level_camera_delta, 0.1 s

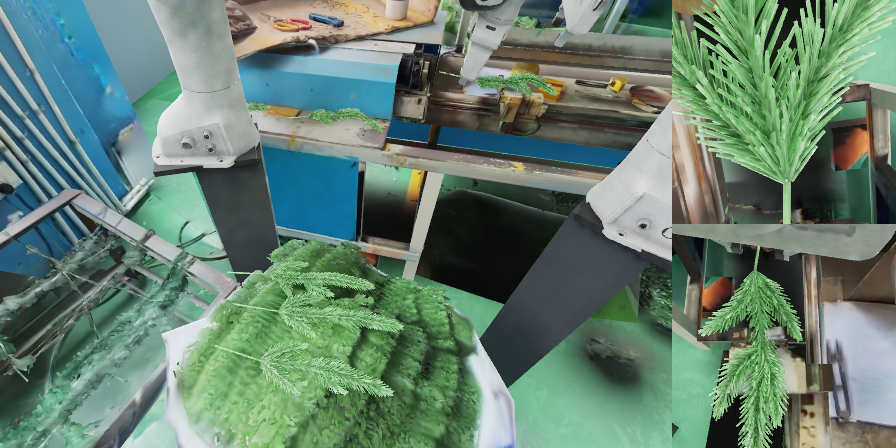R 504 300 854, -17 97 15, 29 -10 95, 78. L 334 421 890, -16 98 11, -38 4 -92, 35. Camera 380, 0 75 67, 100 0 0

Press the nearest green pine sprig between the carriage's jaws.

R500500500 L496495501500500500501
